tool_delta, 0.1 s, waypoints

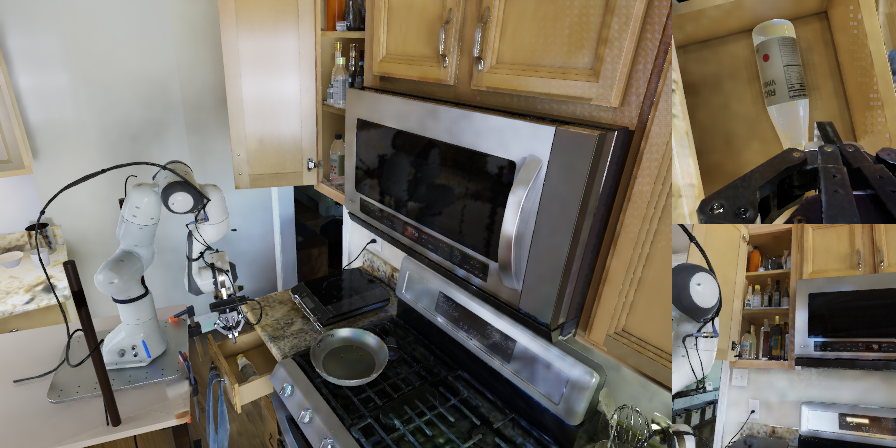R -392 1088 1338, 19 93 -33, -94 7 -33, 0. Camera 1078, 0 41 91, 100 0 0

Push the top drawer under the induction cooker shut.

R521522494499499514500
